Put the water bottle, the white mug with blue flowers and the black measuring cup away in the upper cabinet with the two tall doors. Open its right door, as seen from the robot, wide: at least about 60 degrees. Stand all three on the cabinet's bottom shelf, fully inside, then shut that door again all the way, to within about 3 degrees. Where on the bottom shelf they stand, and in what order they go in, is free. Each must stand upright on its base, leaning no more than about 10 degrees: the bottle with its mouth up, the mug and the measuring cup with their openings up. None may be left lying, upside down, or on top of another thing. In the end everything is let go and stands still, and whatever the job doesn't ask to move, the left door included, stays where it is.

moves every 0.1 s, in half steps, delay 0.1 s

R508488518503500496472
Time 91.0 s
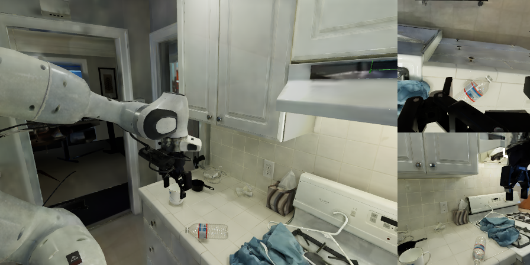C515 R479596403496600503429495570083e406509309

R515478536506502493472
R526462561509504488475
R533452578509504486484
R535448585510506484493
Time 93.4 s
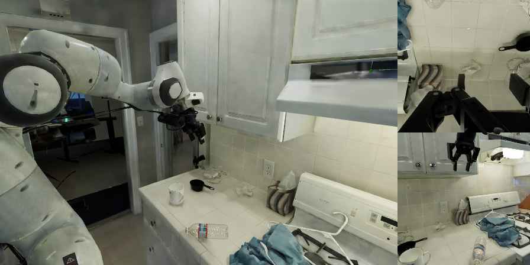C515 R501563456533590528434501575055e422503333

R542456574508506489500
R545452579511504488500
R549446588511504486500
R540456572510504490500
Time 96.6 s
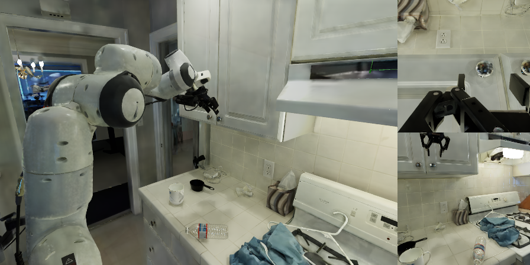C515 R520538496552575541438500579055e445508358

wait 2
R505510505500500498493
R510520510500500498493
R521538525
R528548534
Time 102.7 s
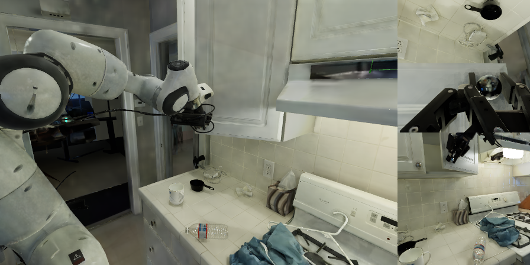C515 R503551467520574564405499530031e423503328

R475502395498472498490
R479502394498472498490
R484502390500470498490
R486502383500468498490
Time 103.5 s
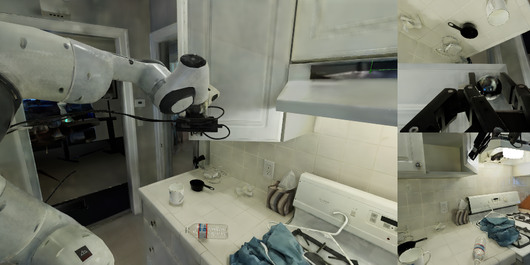C515 R499551442501575566400500501031e419507310

R505502409502476500490
R509502408502474500490
R515502409502474498490
R519502400502470498490
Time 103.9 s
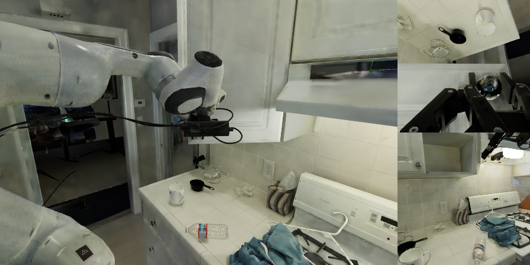C515 R500551429491574566401500487031e419509304

R515502417500476498490
R522502417498476498490
R526502414498472498490
R532502405496468497490
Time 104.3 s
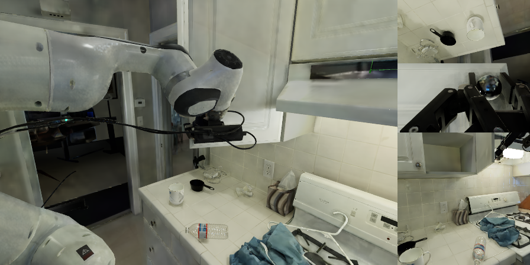C515 R502551417482573566403500474031e420510300

R526502424496474497490
R529502428496474499490
R528502436496474499490
R527502440496474499490
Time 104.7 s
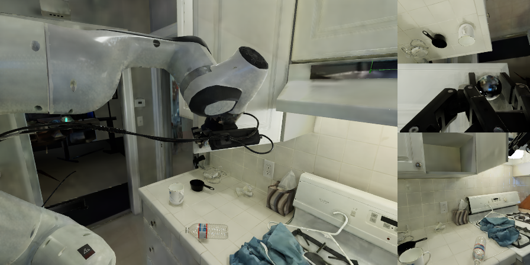C515 R507551406475573564407501463030e423510299

R526502446496476499490
R522502454494480499490
R515502468494484499490
R512502474494486499490
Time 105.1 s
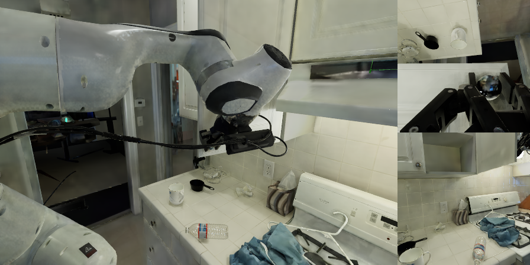C515 R510551398469573561411501454030e427510300

R511502476496488499490
R511502478496488499490
R509502477496488499490
R509502477496488499490
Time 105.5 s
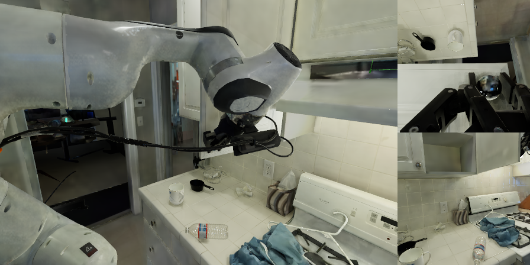C515 R512551395467573559413501451030e429509301

R509502477496488499490
R508502479496488499490
R506502483496490499490
R502502488496492499490
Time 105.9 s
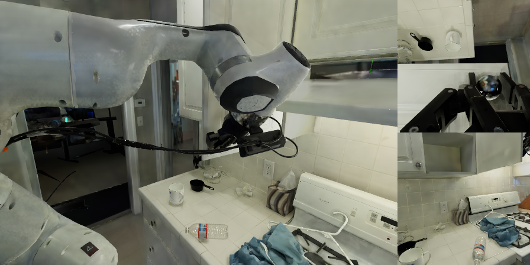C515 R514551393465573558415501448030e430509302

R500502492496494499490
R499502494496494499490
R497502495496494499490
R496502497
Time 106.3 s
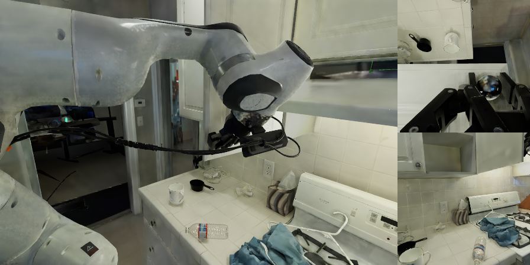C515 R514551392464574557416500447030e431508303

R494502499
R494502501
R493502503
R493502503
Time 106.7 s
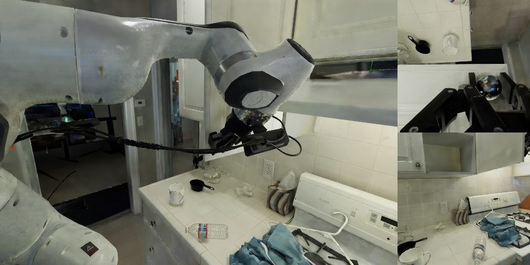C515 R515551392464575556416500446030e432508304

R493502503
R493502503
R493502503502500500525
R493502503502500500525
R493502503502500500525
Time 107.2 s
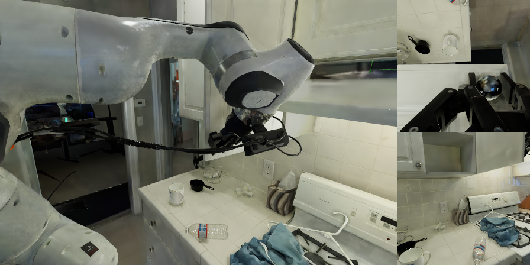C515 R515551392464575555416500445034e432508304

R495498503502500500516
R496494499502502500508
R498490498
R498490498
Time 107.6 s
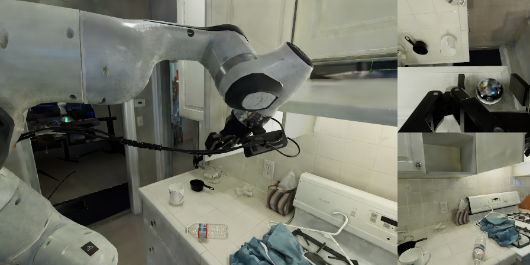C515 R514552392463575554417499444055e432508304

R498490498
R498492498
R498492500
R498496500
hold
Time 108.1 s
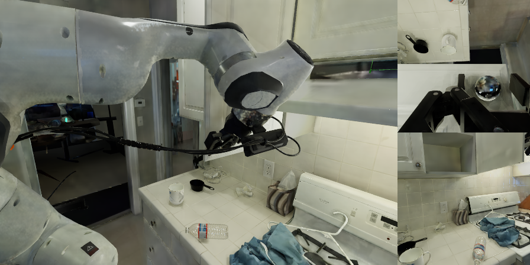C515 R514551392463575555417500444055e432508304

R504488491
R510474482
R498454459492502498500
R486438440484500497500
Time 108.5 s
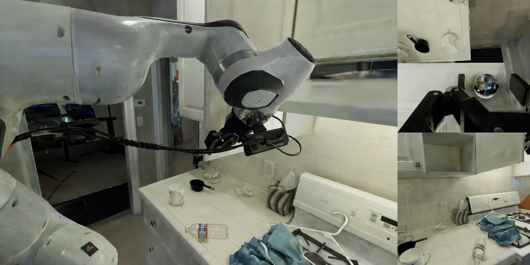C515 R514550390464574556416500445055e431508303

R466436429475500495500
R452440429469502493500
R445448433467502493500
R438458436465502493500
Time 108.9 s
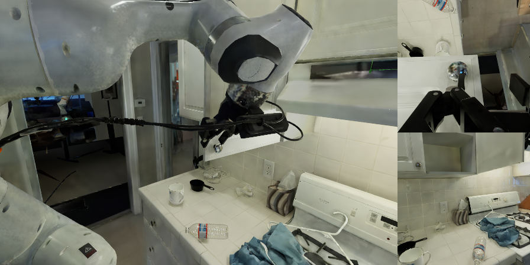C515 R509541381465580548416496446055e427509300

R435464437463502492500
R435468439463502492500
R451476451471502494500
R449476452471502494500
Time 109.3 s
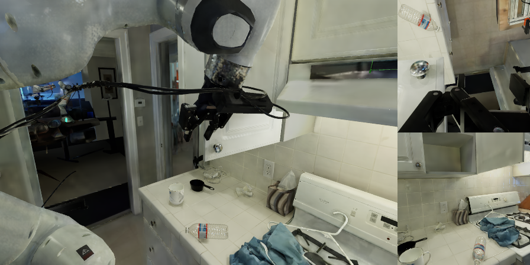C515 R498536373468588535416490447055e421511298

R445476450467502493500
R439474448465504493500
R429478457463504492500
R423482466463504490500
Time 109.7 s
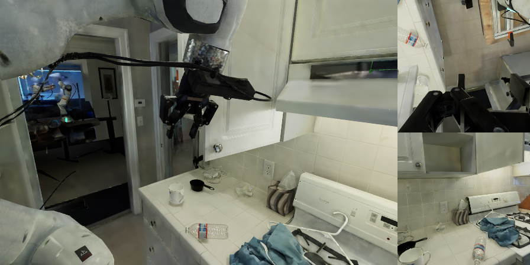C515 R488533366471593521415485450055e416512296

R446490476473502492500
R449506498477502493500
R449522512480502496500
R450540532482500496500
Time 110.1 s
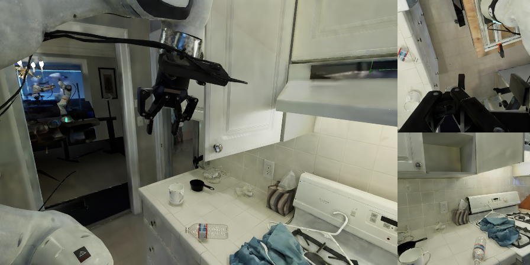C515 R477530364475596509414482453055e412514295

R451552547486500497500
R463554549492500498500
R471556561
R473558570504500501500
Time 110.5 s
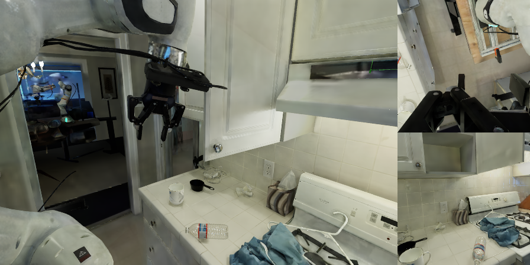C515 R470536370477597501414480454055e409514296

R471560578506500499500
R476548564506500499500
R476550564506500499500
R475550568508500502500
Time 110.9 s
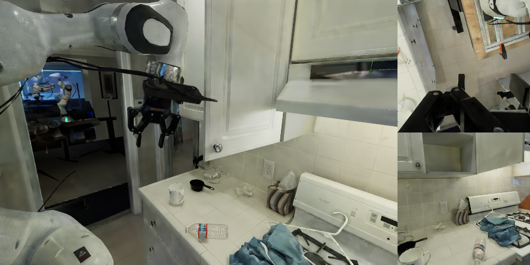C515 R466544380478597501414481453055e408514296

R472554576508500502500
R476546564506498501500
R476548566506498501500
R477548573506498501500
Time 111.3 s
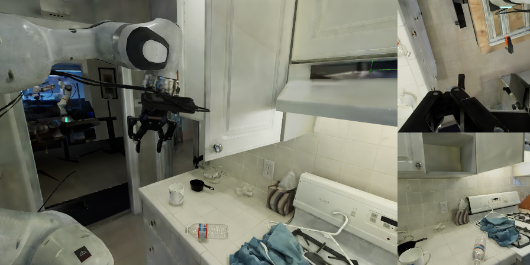C515 R462551389478598503414482452055e408514296

R475554581507498504500
R479546569505498503500
R481548570505498505500
R484550576507496508500
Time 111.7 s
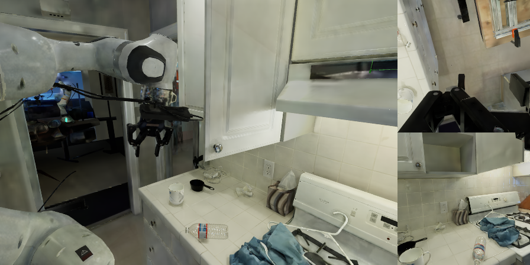C515 R459558398479598506414484451055e409514297

R482556584509496508500
R487548571507496508500
R489550571508494510483
R490552576510494512483
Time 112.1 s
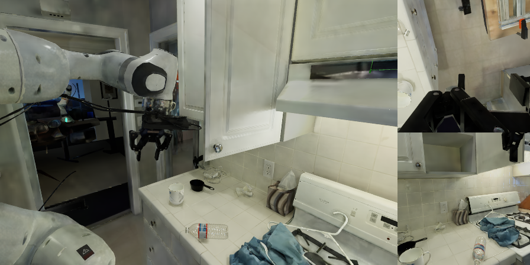C515 R456565407476597509415484449053e411512300

R489558583514492513487
R491550570510490512500
R495554571512488513500
R498554575515486515500
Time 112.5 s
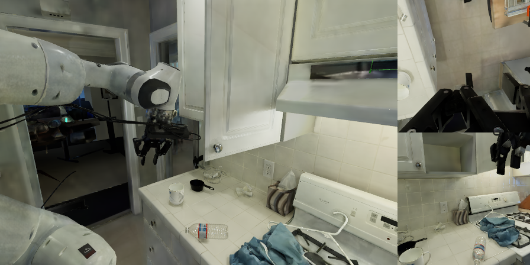C515 R455573417472595513417482447038e415509304

R499560582517486518500
R500552567513488515500
R504554568515486517500
R505556575517484518500
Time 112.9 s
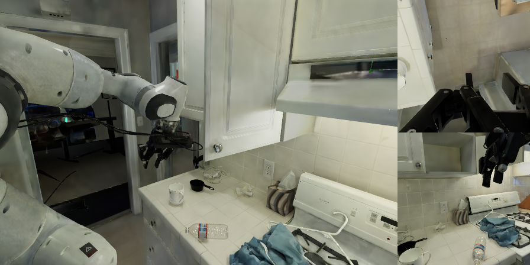C515 R454580426465592517420481443038e420506310

R507562583520484521500
R508554569515486517500
R511556572515486515500
R514556579515486515500
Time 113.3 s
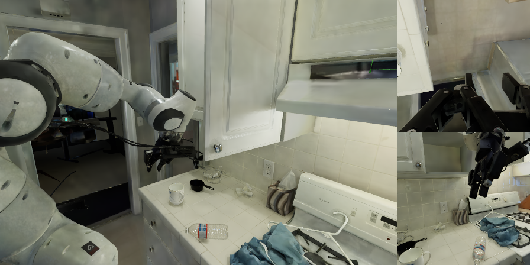C515 R454588435457587522425479437038e426504318

R516556591517484516500
R516546579514486513500
R521548584512486511500
R524550589512486511500
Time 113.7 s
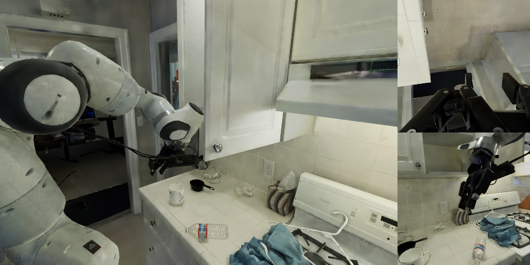C515 R455596443450583525430478432038e432503329

R527554598514486511500
R525546585512488509500
R531550588511488508500
R532552591512488509500
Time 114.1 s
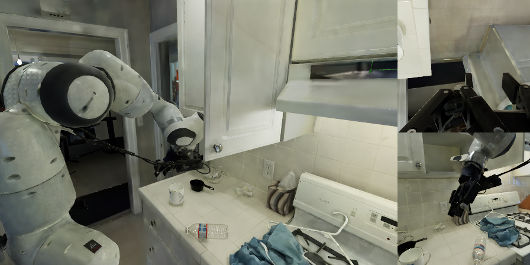C515 R457602453444578527434478428038e437504341

R534554599512486509500
R529548584511488506500
R531550586509488506500
R532550589509486506500
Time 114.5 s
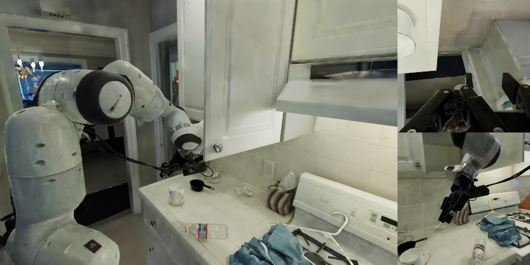C515 R461608463441575529437480425038e442507353

R535552595511486506500
R530546582509486506500
R532550582509486508500
R533552585511486508500
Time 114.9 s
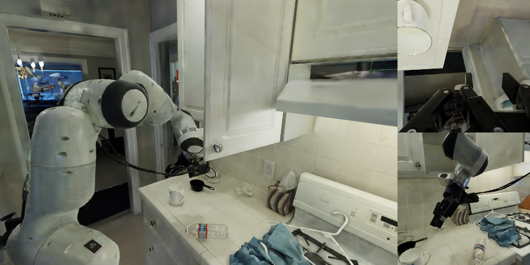C515 R464614474439573529440481422038e447512365

R536554591511486508500
R530548580509488508500
R530552582509486508500
R529552586511486508500
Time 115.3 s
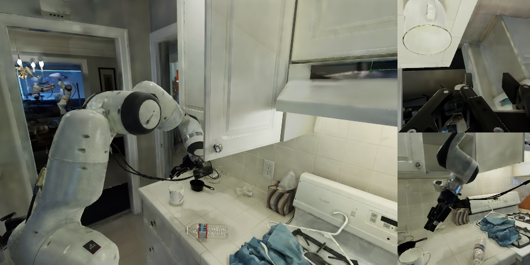C515 R468620483436571530443483419038e452519375

R531556594512486509500
R528550581511488508500
R528552580511486508500
R527552577511486508500
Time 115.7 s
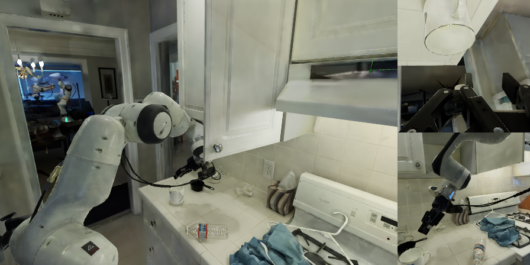C515 R472626493433568530447484417038e457528384

R525548575511486508500
R522544568511488508500
R519540557509490508500
R514536548509490506500
